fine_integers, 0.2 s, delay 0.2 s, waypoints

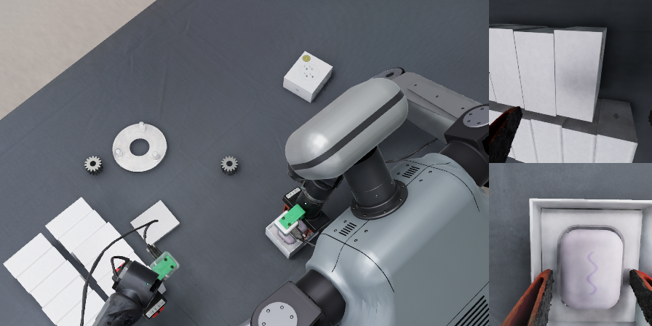R 195 -4 39, 1 34 -94, 100 -2 1, 53. L 286 367 147, 25 1 -97, -97 -5 -25, 91. Camera -81 399 1390, 32 -28 -90, -66 -75 0
19482,-361,3874,-20558,-20251,-3639,5302,28581,36732,14677,-21336,20284,-2619,9144

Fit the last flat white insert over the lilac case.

19424,-382,6154,-20469,-20180,-3537,5166,28547,36653,14692,-21395,20286,-2640,9126
